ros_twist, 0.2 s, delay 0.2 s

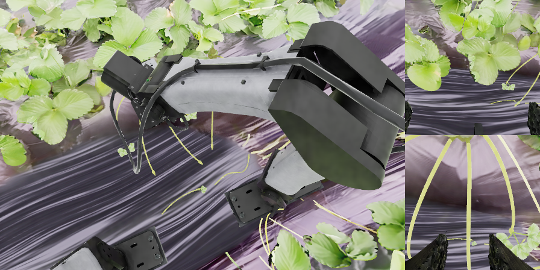R 276 -29 546, 38 1 -93, 7 -100 2, 36. L 278 234 806, 46 0 -89, 1 -100 1, 94. Camera -8 -16 1127, 30 -12 -95, -41 -91 -1

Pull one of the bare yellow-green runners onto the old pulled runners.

right_twist: {linear: {x: 0.018, y: -0.003, z: -0.046}, angular: {x: -0.01, y: 0.02, z: 0.00}}
right_gripper: {position: 0.036}
left_twist: {linear: {x: 0.000, y: 0.000, z: 0.000}, angular: {x: 0.00, y: 0.00, z: 0.00}}
left_gripper: {position: 0.094}
